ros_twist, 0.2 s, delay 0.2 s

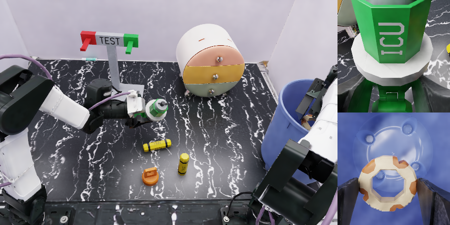R 188 -462 223, 48 -39 -78, -63 -78 0, 70. L 324 5 97, 21 -96 -19, -88 -10 -47, 46. Camera -254 -10 708, 69 -6 -72, -2 -100 6

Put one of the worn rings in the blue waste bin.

right_twist: {linear: {x: 0.000, y: 0.000, z: 0.000}, angular: {x: 0.00, y: 0.00, z: 0.00}}
right_gripper: {position: 0.029}
left_twist: {linear: {x: 0.000, y: 0.000, z: 0.000}, angular: {x: 0.00, y: 0.00, z: 0.00}}
left_gripper: {position: 0.035}
